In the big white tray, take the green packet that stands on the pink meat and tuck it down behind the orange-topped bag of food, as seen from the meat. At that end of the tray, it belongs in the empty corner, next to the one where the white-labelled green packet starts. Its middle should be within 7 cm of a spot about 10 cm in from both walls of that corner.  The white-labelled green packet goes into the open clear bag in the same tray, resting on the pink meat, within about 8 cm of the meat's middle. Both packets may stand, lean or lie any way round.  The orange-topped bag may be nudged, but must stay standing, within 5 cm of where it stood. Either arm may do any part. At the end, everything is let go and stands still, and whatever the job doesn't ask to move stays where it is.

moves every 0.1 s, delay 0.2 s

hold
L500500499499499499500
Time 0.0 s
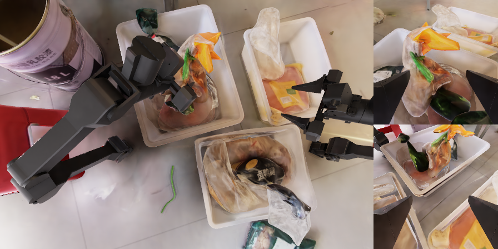C584 R581610280430563533541499591087 L504609301556564552568500427086

L500500498497497498500
L501501497495496498500
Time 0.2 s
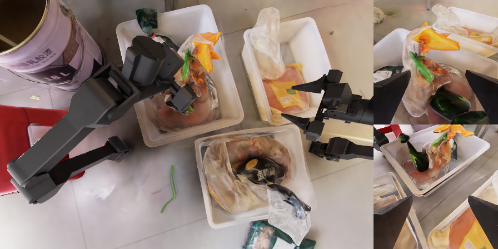C584 R581610280430563533541499591086 L504609301556564552569500427086

L501501496494494497500
L501501496493493497500
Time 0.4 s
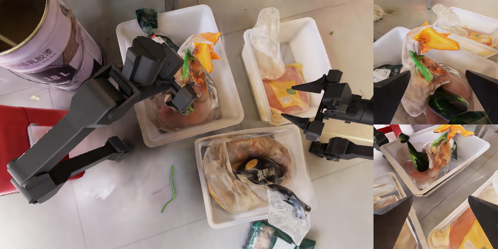C584 R581610280430563533541498591086 L504609300556565551570496429086

L502501494491492496500
L502501493490490495500
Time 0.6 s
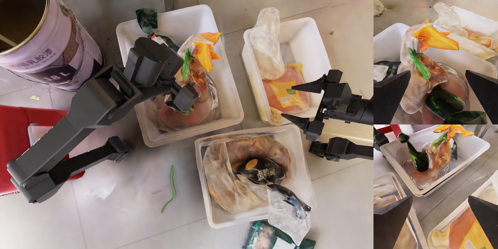C584 R581610280430563533541498591086 L504609299554566551574491433086

L501501492489489495500
L501502492489488495500
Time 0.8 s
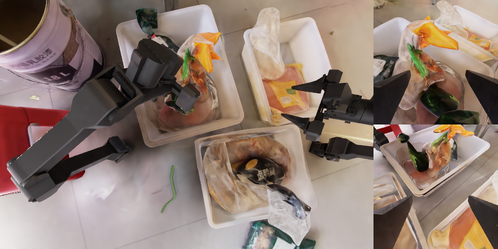C584 R581610280430563533541498591086 L505609298553568550577484438086

L501501491489487494500
L501501491488486494500
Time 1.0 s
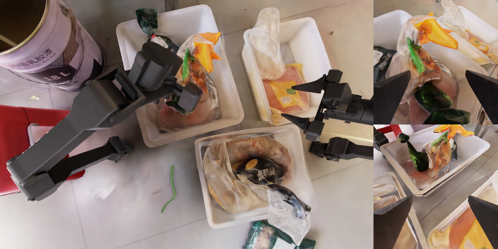C584 R581610280430563533541498591086 L505610296552571548581477446086

L500500490487485494500
L500502490487485494500
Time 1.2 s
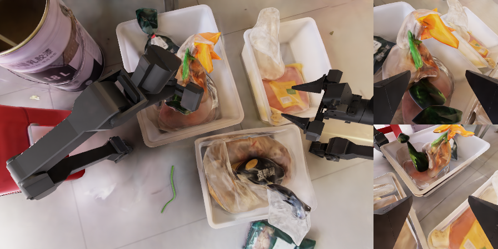C584 R581610280430563533541498591086 L505610294550572548585470457086

L500502489487484494500
L500501489487483494500
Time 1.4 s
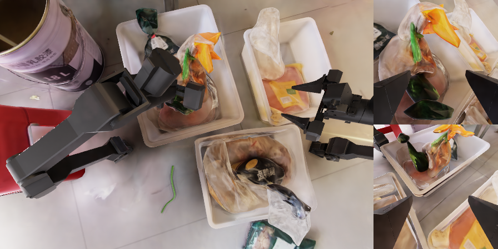C584 R581610280430563533541498591086 L505610292548575546588463469086

L499501489487481494500
L499500489488481493500
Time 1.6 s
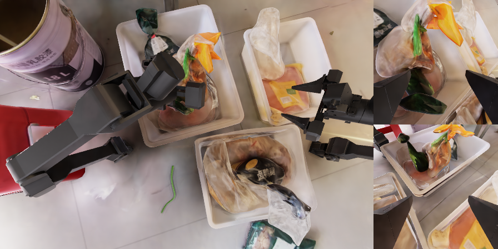C584 R581610280430563533541498591086 L505611290546577544589457483086

L499500489488481494500
L499500489488481494500
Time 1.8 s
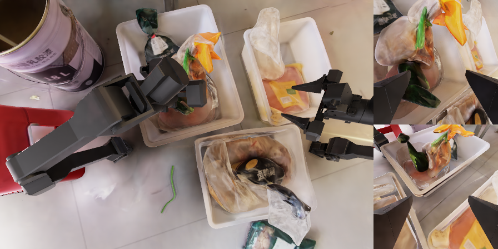C584 R581610280430563533541498591086 L505611288544579544589454495086

L498500490489481494500
L498499490490480494500
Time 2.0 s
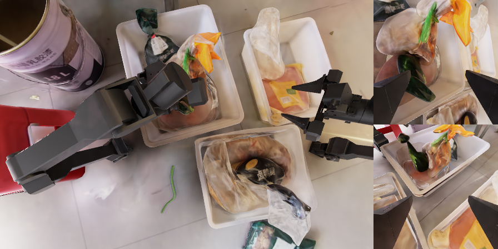C584 R581610280430563533541498591086 L504611285540581542585450515086

L497499490491480494500
L496499490491480494500
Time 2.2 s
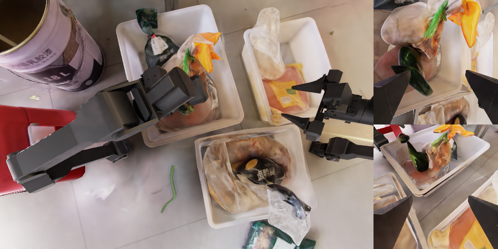C584 R581610280430563533541498591086 L504611283538583542580448529086

L497499490491481494500
L497498490492481495500
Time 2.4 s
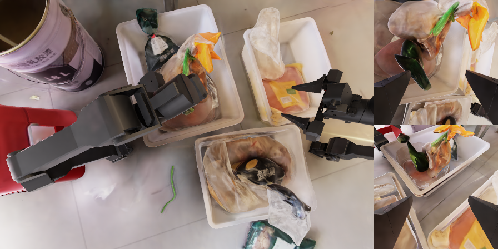C584 R581610280430563533541498591086 L503611281535584542573448544086

L497498491493482495500
L496498492494483495500
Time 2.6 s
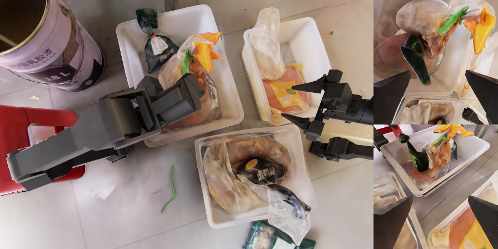C584 R581610280430563533541498591086 L503611279533585541565448556086

L496498493495484495500
L497498494495484495500
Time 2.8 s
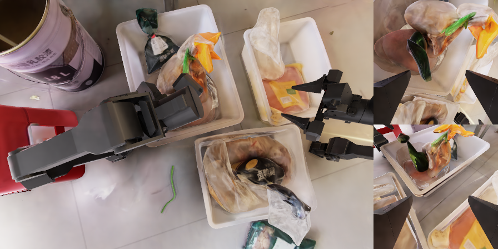C584 R581610280430563533541498591086 L502610277530586541555449566086

L497498494496485496500
L497498494496486496500
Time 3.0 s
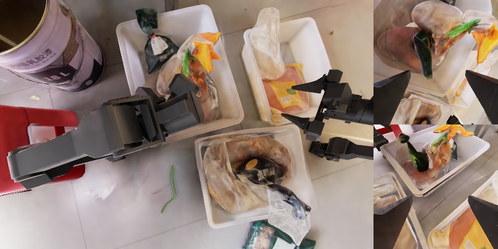C584 R581610280430563533541498591086 L501610276529586542546450573086

L497497495497488496500
L497497497498489496500
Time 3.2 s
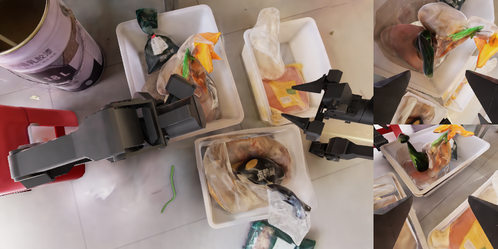C584 R581610280430563533541498591086 L500609275527587542538451578086

L498498497498490497500
L498498497498492497500
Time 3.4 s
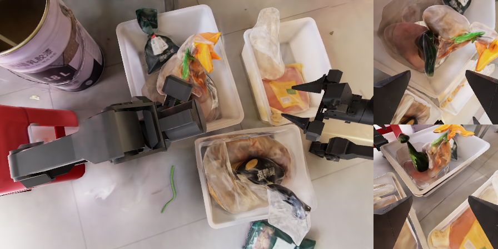C584 R581610280430563533541498591086 L500609274526587542531451582086

L499499498499494498500
L500499498500495499500
